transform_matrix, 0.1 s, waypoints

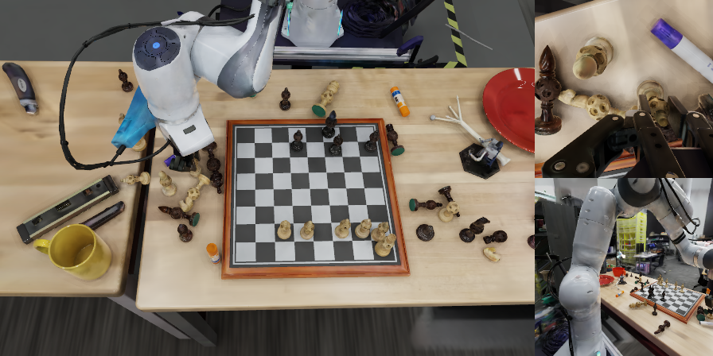R 507 -308 48, 1 0 -100, -97 26 -1, 20. Camera 947 -159 844, -45 1 -89, 2 100 1
matrix: -0.258 -0.966 0.009 0.507 -0.966 0.258 -0.004 -0.308 0.002 -0.009 -1.000 0.048; gripper: 0.020

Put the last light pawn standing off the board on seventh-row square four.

matrix: -0.262 -0.965 0.006 0.514 -0.965 0.262 0.004 -0.290 -0.005 -0.005 -1.000 0.107; gripper: 0.000
